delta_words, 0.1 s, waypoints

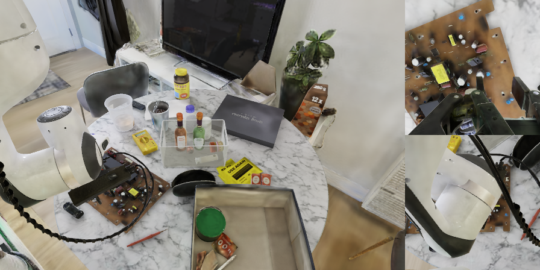R -286 661 420, 6 100 5, -82 8 -56, 40. Camera 745, 2 68 73, 100 -3 0

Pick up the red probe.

R right 44 down 4 near 34 tipnear 2 ccw 22 open 1
